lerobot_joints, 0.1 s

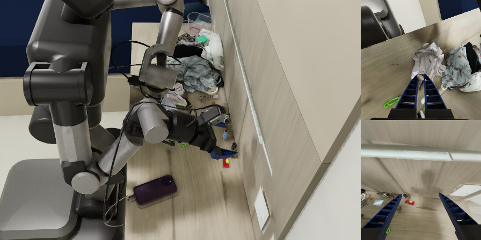R joints -6 -18 -3 -141 162 -80 97, 444 -216 261, 83 13 -54, 15 -99 -1, 102. L joints -103 24 -109 -109 -87 -78 5, 221 120 116, -4 48 -88, 34 83 44, 12. Camera 255 -863 1149, 4 64 -77, 100 -6 0
{"right_j1.pos": -6.0, "right_j2.pos": -18.2, "right_j3.pos": -3.2, "right_j4.pos": -140.7, "right_j5.pos": 161.9, "right_j6.pos": -79.9, "right_j7.pos": 96.5, "right_grip.pos": 100, "left_j1.pos": -102.8, "left_j2.pos": 23.7, "left_j3.pos": -109.1, "left_j4.pos": -109.4, "left_j5.pos": -87.0, "left_j6.pos": -78.2, "left_j7.pos": 4.7, "left_grip.pos": 11}

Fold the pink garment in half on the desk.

{"right_j1.pos": -6.0, "right_j2.pos": -18.2, "right_j3.pos": -3.2, "right_j4.pos": -140.7, "right_j5.pos": 161.9, "right_j6.pos": -79.9, "right_j7.pos": 96.5, "right_grip.pos": 100, "left_j1.pos": -103.9, "left_j2.pos": 26.3, "left_j3.pos": -108.7, "left_j4.pos": -114.2, "left_j5.pos": -87.9, "left_j6.pos": -77.5, "left_j7.pos": 8.8, "left_grip.pos": 0}
